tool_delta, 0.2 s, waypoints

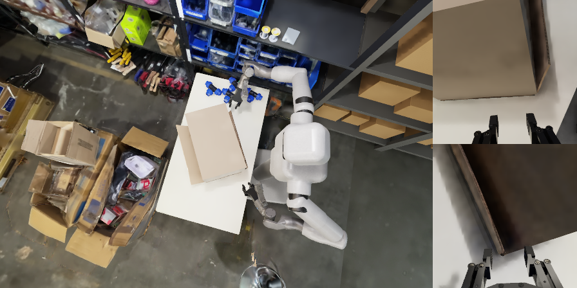R 123 1409 600, -34 63 -70, -92 -37 12, 39. L 197 1403 58, -40 58 70, 91 20 35, 34. Camera 1588, 0 97 23, 100 0 0

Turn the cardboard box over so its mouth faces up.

R499502500502500498499 L505505506500500500499
